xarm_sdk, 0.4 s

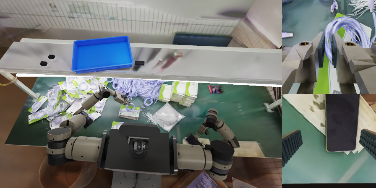R 207 -474 79, -26 -3 -97, -68 72 16, 76. L 454 116 75, 0 -62 -79, -94 -27 21, 8. Camera -107 -5 1242, 50 2 -87, 7 -100 2
right.set_servo_cartesian([207.3, -474.4, 78.5, 170.7, -11.8, -134.8])
right.set_gripper_position(850)
left.set_servo_cartesian([453.8, 115.7, 75.4, 165.1, -35.3, -65.3])
left.set_gripper_position(94)

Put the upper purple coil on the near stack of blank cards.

right.set_servo_cartesian([207.2, -474.4, 78.4, 170.7, -11.9, -134.8])
left.set_servo_cartesian([448.8, 130.5, 47.4, 165.1, -35.3, -65.2])
left.set_gripper_position(0)
